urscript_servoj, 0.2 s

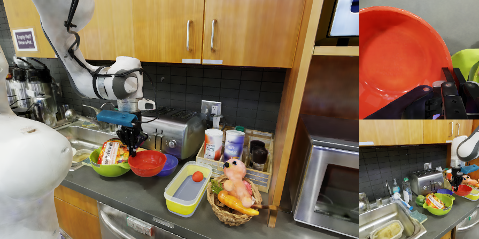R joints 8 -10 8 -154 2 144 7, 381 112 145, -3 -1 -100, -12 99 -1, 6. Camera -78 -382 502, 80 51 -32, 54 -84 2
servoj([0.1459, -0.1717, 0.1448, -2.6954, 0.0359, 2.5049, 0.1281])
rq_move(238)

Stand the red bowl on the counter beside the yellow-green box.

servoj([0.1579, -0.3236, 0.1294, -2.8409, 0.0727, 2.5275, 0.0804])
rq_move(255)
